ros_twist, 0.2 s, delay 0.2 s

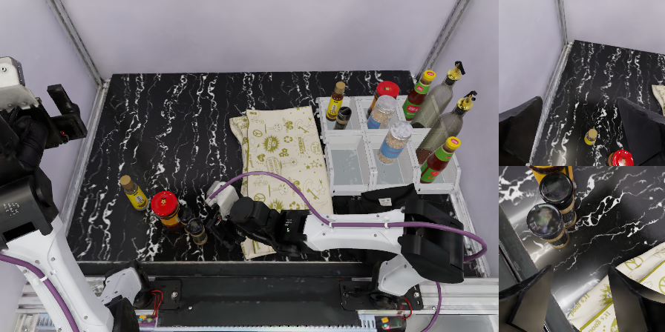R 153 91 116, 45 71 -55, 85 -53 1, 63. L 230 380 462, 96 21 -20, 22 -98 1, 86. Camera -177 6 953, 51 2 -86, 0 -100 -2

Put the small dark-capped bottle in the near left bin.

right_twist: {linear: {x: -0.024, y: 0.026, z: 0.002}, angular: {x: 0.00, y: 0.00, z: 0.06}}
right_gripper: {position: 0.064}
left_twist: {linear: {x: 0.000, y: 0.000, z: 0.000}, angular: {x: 0.00, y: 0.00, z: 0.00}}
left_gripper: {position: 0.086}
